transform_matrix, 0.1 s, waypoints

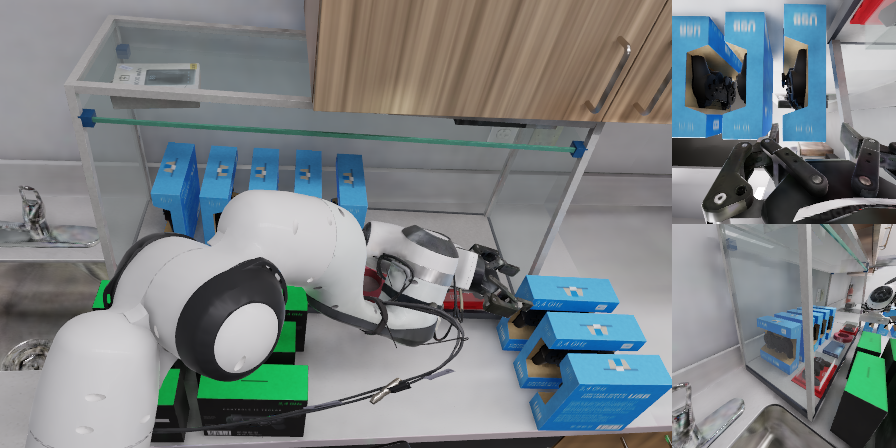R 439 -688 169, -6 -93 -35, 100 -6 -1, 74. Camera -122 -204 923, 69 -14 -71, -10 -99 10
matrix: 0.009 0.998 -0.060 0.439 0.352 -0.059 -0.934 -0.688 -0.936 -0.013 -0.352 0.169; gripper: 0.074

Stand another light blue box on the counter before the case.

matrix: -0.122 0.991 0.058 0.454 0.509 0.113 -0.853 -0.639 -0.852 -0.075 -0.518 0.189
